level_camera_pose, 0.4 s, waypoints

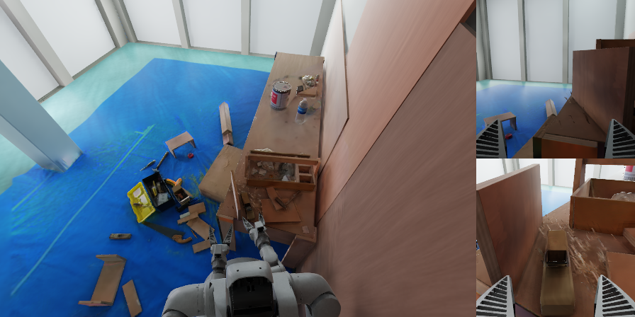R 63 1251 549, -23 43 87, 97 0 25, 97. L -125 1243 487, -1 9 100, 100 1 1, 119. Camera 1313, -1 77 63, 100 2 0
R516813387477543587597500525097 L469811372499509600600501501119

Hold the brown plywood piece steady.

R517811386477544587597500525100 L469811372499509600600501501120
